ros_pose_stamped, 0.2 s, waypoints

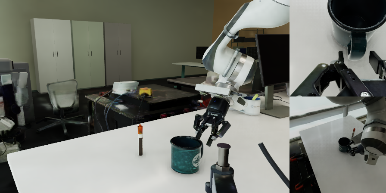R 552 -94 71, -9 64 -77, 99 13 -1, 47. Camera 12 531 408, 80 -56 -21, -57 -82 0
pose: {position: {x: 0.5515, y: -0.0944, z: 0.0714}, orientation: {x: -0.623, y: -0.703, z: -0.222, w: 0.261}}
gripper: {position: 0.0475}

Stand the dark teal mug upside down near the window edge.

pose: {position: {x: 0.5574, y: -0.0867, z: 0.0605}, orientation: {x: -0.619, y: -0.706, z: -0.224, w: 0.262}}
gripper: {position: 0.0478}
